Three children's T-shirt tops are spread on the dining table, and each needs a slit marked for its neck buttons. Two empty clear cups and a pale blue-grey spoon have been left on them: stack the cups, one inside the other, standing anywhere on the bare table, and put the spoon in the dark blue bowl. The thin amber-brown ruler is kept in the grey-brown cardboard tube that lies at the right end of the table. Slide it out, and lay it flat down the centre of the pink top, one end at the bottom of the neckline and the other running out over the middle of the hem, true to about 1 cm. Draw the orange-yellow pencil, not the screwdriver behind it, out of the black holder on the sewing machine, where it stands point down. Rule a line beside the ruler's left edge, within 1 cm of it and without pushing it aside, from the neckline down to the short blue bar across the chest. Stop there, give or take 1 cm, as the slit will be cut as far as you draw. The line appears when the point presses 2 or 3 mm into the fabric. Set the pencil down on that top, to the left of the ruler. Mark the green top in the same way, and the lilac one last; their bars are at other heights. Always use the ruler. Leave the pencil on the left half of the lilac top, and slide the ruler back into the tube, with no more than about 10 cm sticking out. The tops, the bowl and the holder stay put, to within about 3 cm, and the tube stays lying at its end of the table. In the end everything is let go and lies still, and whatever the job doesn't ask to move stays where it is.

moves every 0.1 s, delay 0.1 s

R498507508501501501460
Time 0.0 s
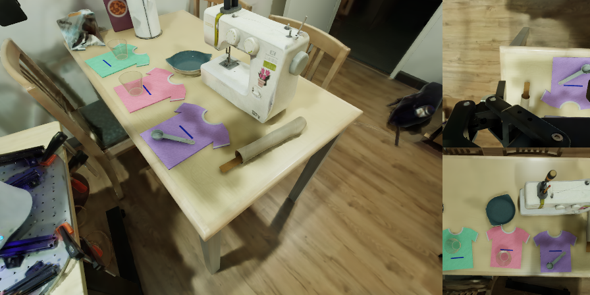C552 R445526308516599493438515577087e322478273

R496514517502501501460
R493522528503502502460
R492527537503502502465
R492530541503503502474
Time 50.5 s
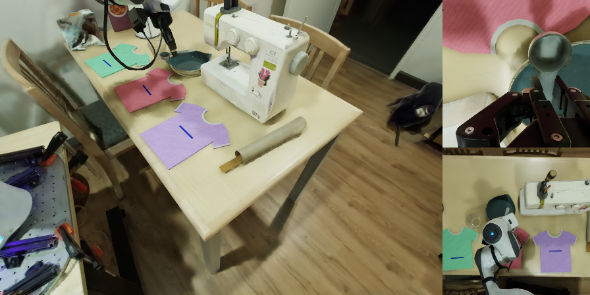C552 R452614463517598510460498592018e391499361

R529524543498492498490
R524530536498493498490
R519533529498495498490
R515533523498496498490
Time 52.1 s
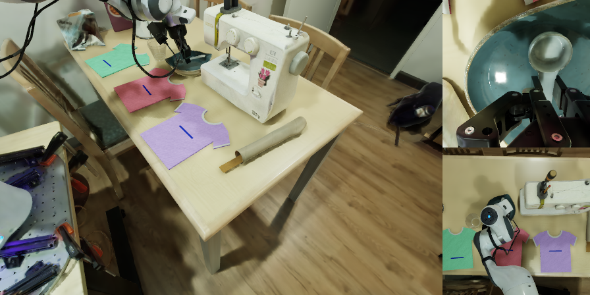C552 R461630478517598511451499587018e399526370

R503509501
R503509501
R503508501
R502506501
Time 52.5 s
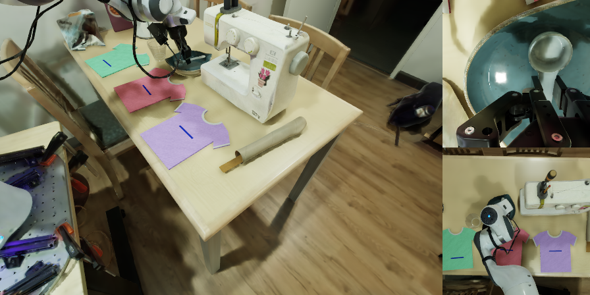C552 R461631478517598510450500587018e399527370

R501503501
hold
R499498501
R499498500
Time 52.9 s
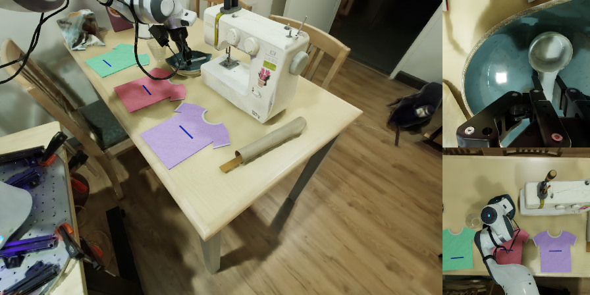C552 R461632478517598510450500586018e400529370

hold
hold
hold
hold
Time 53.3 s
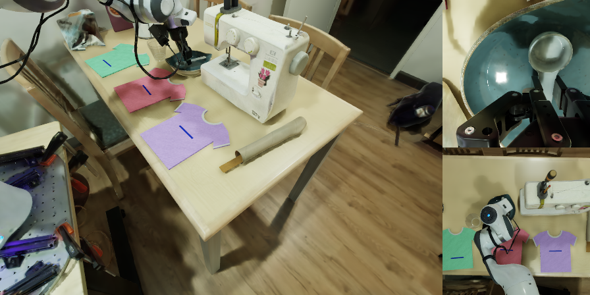C552 R461632478517598510450500587018e400529370

hold
hold
hold
hold
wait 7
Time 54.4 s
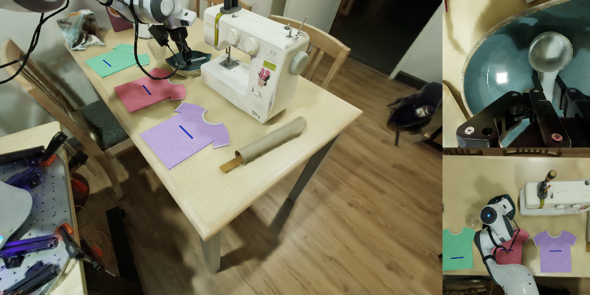C552 R461633478517598509450500587018e400529370

R501498499
R501498499500500499517
R501498499500500499517
R501498500500500499517
R501499500500500500510
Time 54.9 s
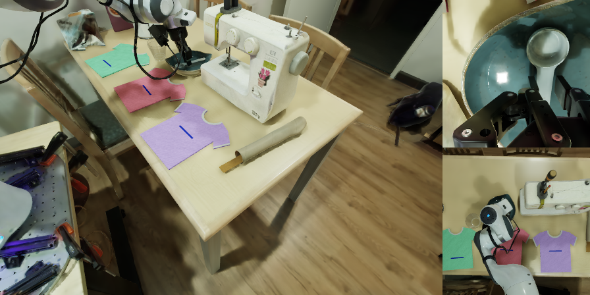C552 R461632478518598509450501587025e400529370

hold
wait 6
R499491500
R497482499
R494464496
